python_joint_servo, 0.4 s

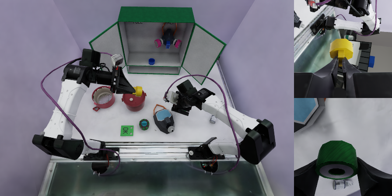R joints 32 76 57 -49 2 -42, 248 -181 110, 32 17 -93, 92 -30 26, 62. L joints -11 79 92 -69 68 -26, 206 100 369, 3 -95 -31, -15 -31 94, 9. Camera -107 37 850, 49 0 -87, -1 -100 0
right.servo_j([0.562, 1.323, 0.993, -0.848, 0.032, -0.731])
right.gripper.move(0.062)
left.servo_j([-0.193, 1.373, 1.609, -1.203, 1.190, -0.461])
left.gripper.move(0.009)

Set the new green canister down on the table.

right.servo_j([0.444, 1.604, 1.147, -1.054, 0.000, -0.629])
right.gripper.move(0.021)
left.gripper.move(0.000)
